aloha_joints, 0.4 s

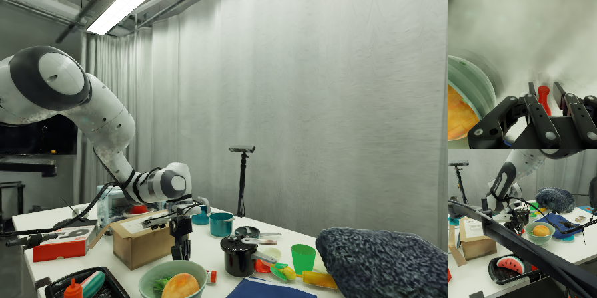R joints 34 40 -17 -98 -3 125 74, 593 151 19, -14 -29 -95, 77 58 -28, 32. Camera 192 -406 429, 72 69 -3, 69 -72 1
[0.593, 0.706, -0.302, -1.715, -0.051, 2.174, 1.286, 0.36]

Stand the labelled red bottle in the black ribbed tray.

[0.583, 0.707, -0.296, -1.715, -0.038, 2.176, 1.281, 0.00]
